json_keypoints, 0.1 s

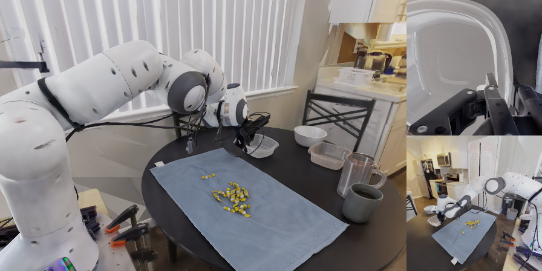R 802 238 44, 35 1 -94, -94 3 -35, 17. Camera 48 -506 579, 51 76 -41, 83 -56 0
{"arm": {"points": [760.0, 236.9, 156.3, 819.0, 237.9, 50.2, 784.4, 238.9, 37.4]}}

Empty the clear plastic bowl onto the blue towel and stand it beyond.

{"arm": {"points": [765.9, 241.4, 146.4, 819.9, 241.3, 38.8, 801.2, 241.2, 31.3]}}
